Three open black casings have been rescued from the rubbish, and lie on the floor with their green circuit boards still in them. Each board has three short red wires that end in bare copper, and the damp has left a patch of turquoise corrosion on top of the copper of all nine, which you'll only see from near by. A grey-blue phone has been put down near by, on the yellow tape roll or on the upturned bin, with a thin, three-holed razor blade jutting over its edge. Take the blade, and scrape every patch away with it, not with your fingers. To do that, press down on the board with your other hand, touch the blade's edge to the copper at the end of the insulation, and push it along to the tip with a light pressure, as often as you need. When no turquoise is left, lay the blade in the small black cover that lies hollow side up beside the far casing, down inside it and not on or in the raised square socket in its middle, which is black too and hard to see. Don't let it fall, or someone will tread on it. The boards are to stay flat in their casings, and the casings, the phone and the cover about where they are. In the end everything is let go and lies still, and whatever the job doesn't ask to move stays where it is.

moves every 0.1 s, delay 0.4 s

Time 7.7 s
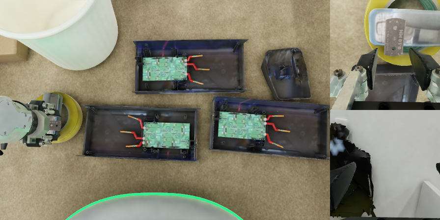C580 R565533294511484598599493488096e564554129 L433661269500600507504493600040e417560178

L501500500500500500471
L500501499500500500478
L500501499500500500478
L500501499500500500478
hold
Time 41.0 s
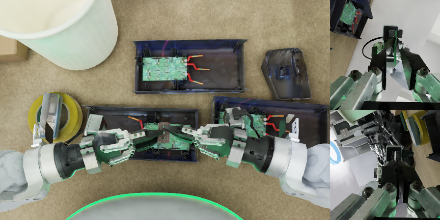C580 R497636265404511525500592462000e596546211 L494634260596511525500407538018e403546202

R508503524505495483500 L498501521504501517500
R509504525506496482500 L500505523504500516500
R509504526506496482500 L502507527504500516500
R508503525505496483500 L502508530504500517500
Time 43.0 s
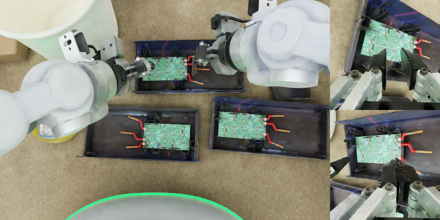C580 R513652307466591523593536496000e590525239 L489657304532585542587456523018e410539223

R499505508501499495500
R502505507501499495500
R502504508502499495500
R501505508502499495500
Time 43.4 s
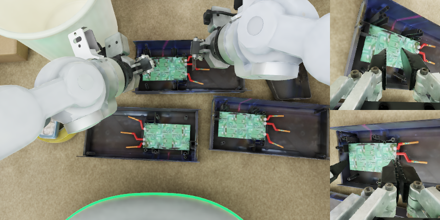C580 R513654311474593525596527498000e584526241 L488659305530586542588458522018e413539225

R500503505
R501501503
R503501502
R502500502
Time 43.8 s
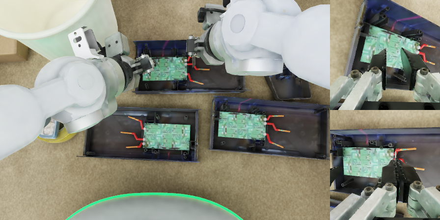C580 R514655313480594526598521500000e580526242 L488658306530586542588458522018e413539225

hold
hold
hold
hold
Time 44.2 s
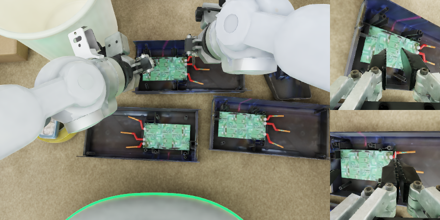C580 R514656314480594526598520500000e578527242 L488658306530586542588458522018e413539225

R500505502 L503511500500500500481
R499508504 L506522500500500500481
R499507501 L505518498500500500490
R500507500 L500518495
R499507501 L499518498
R499507501 L500519497
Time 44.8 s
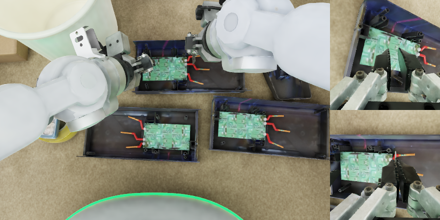C580 R514657315480594527598520500000e577527243 L490661307530585543588458522000e416540225

R499506500 L500515496
R500507501 L499510496
R500509501 L500507496
R500509500 L501506496
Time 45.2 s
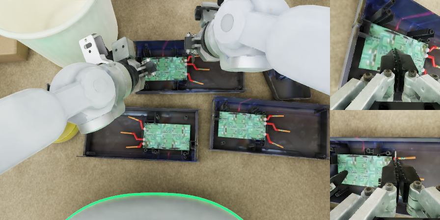C580 R513659316480594527598520500000e574529242 L490668307530585543588458522000e421543225

R500508499 L501506495
R500508499 L500506494
R500509499 L499505494
R500507498 L499505494
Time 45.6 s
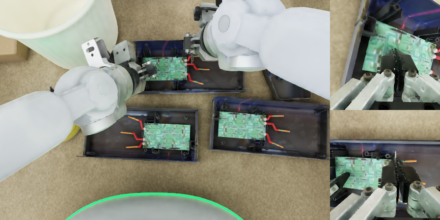C580 R513662317480594527598520500000e571530242 L490670307529585543588458522000e423544225

R500504498 L499505494
R500501498 L499505494
R499501498 L499505494
R499501498 L499505494
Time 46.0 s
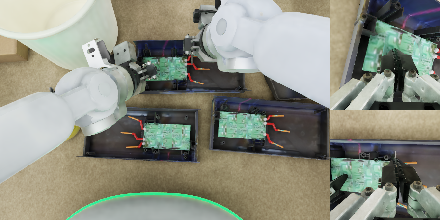C580 R513664317481594527598520500000e569531242 L490670307530585544588458522000e424545225

L499505493
L499505493
L499505493
L499505493
L499505493
R501501500 L499505493
R502502500 L499505493
R502502500 L499505493
R501503500 L499505493
R499503500 L499505493
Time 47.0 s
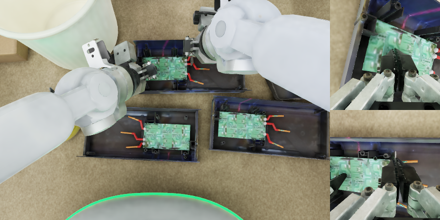C580 R513664317480594527598520500000e568532241 L490670307530585544588458522000e424545225

R499503500 L499505493
R499502500 L499505493
R500500500 L499505493
L499505493
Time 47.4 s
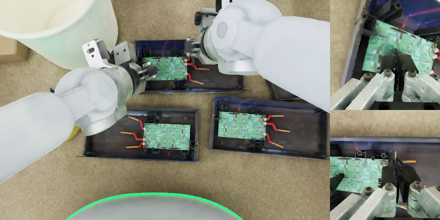C580 R514665317481594527598520500000e568532241 L490670307530585544588458522000e424545225

L499505493
L499505493
R501500500 L499506492
R502501500 L498507490
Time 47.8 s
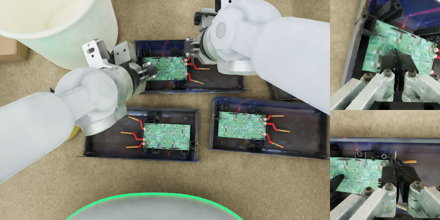C580 R514665317480594527598520500000e568532241 L490670307530585544588458522000e424545225

R506501500 L497507490
R510502501 L498507491
R513502502 L498507491
R516502502 L498507491
R519502502 L497507491
R520501502 L497507491
R517495502 L498507491
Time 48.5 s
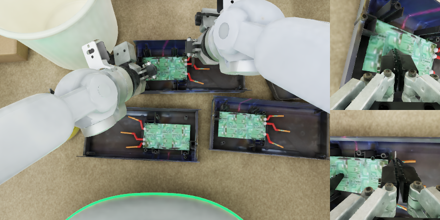C580 R515666317479594526598521500000e569532241 L490670307530585544588457522000e424545224

R513489502 L498507491
R499494490 L497507491
R484501476 L497507491
R482505475e508509490 L497507491
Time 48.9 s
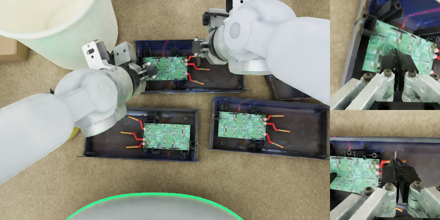C580 R520666316480594526598521500000e572531241 L490670307530584544588457522000e424545224

R490505487e503509492 L497507491
R498504499 L497507491
R503504502 L497507491
R504503501 L498507491
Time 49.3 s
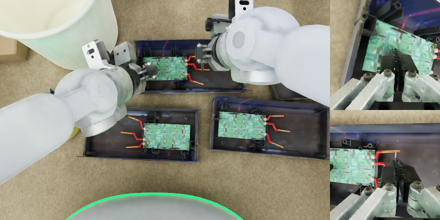C580 R517665309481595526598520501000e576531240 L490670307530584544588457522000e424545224

R505502501 L497507491
R508502501 L497507491
R513502501 L497507491
R516502500 L497507491
